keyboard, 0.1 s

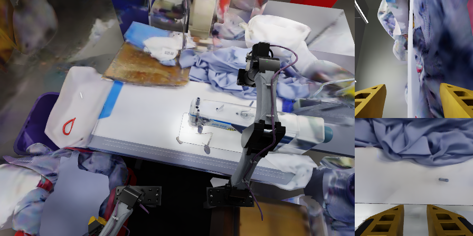R 317 711 552, 6 91 42, 99 1 -16, 22. L -374 1042 -10, -57 8 82, 10 99 -2, 59. Camera 1045, 1 89 46, 100 -1 0

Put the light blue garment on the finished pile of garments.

L> w1
